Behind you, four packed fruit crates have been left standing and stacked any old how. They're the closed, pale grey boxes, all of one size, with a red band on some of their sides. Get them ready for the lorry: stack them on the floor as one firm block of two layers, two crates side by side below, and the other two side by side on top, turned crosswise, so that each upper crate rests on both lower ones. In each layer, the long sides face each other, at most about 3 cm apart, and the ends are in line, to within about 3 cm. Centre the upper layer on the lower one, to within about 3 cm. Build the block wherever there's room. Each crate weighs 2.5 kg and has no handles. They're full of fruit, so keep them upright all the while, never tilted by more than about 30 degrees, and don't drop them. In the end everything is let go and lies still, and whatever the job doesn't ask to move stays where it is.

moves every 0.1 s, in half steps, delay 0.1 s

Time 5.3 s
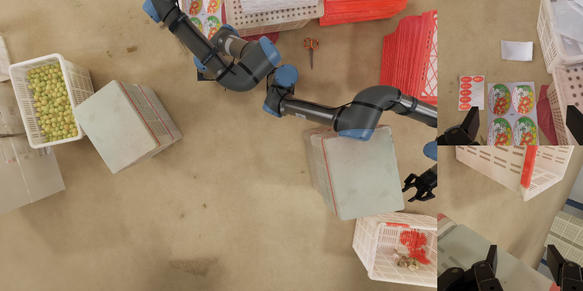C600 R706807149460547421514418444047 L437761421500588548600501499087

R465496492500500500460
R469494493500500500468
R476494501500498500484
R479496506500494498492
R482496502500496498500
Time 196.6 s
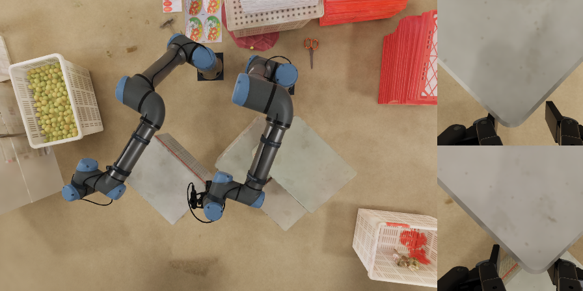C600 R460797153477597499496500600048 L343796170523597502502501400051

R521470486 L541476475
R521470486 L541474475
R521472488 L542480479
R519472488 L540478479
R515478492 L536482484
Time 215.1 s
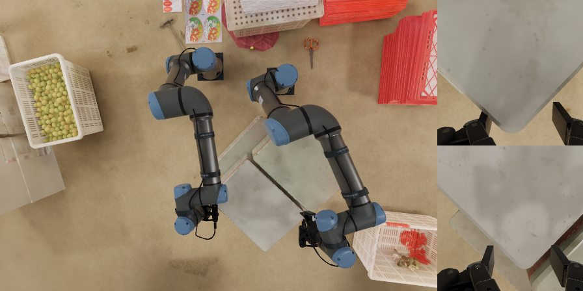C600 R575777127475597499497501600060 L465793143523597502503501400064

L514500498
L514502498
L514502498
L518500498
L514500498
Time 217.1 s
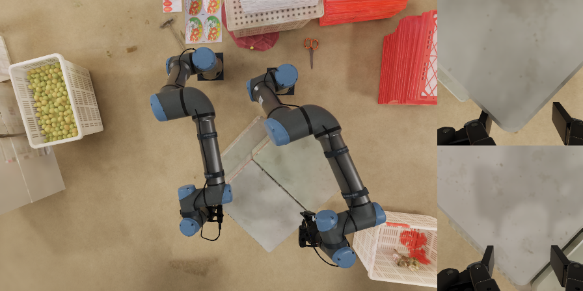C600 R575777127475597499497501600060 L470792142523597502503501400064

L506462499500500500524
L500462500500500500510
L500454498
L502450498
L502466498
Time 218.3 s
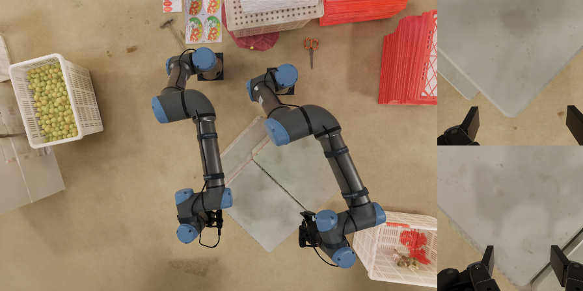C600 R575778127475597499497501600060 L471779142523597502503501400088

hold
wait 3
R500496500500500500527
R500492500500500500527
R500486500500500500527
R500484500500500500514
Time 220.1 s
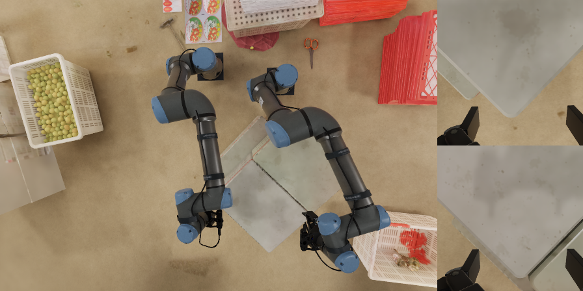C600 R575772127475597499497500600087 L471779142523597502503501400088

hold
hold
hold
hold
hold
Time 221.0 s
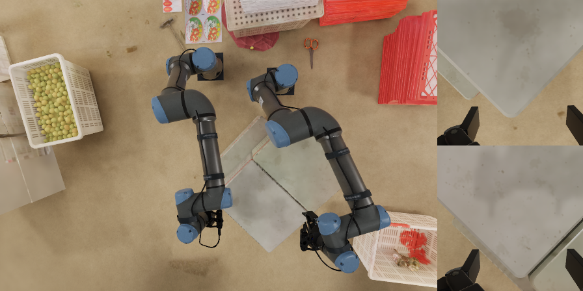C600 R575771127475597499497500600087 L471779142523597502503501400088

done
